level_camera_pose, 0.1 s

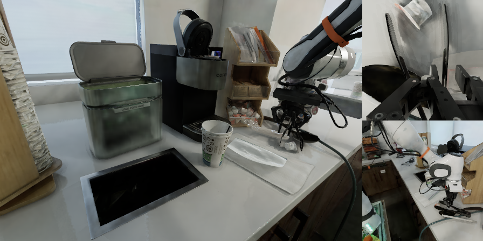R 426 307 616, 1 100 -1, -76 2 65, 31. Camera 340, 2 41 91, 100 -5 0
R607577404501600499424502565031

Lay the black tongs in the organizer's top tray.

R607577403500600500424501565030
